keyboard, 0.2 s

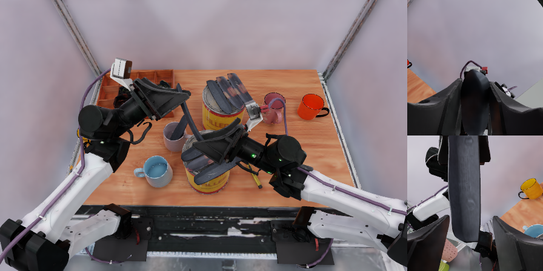R -16 497 278, -88 -28 39, 9 70 71, 57. L -53 411 354, 83 -41 39, -1 -70 -71, 36. Camera 854, -1 86 51, 100 2 0

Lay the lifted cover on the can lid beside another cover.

R> r2 s1 L> x36
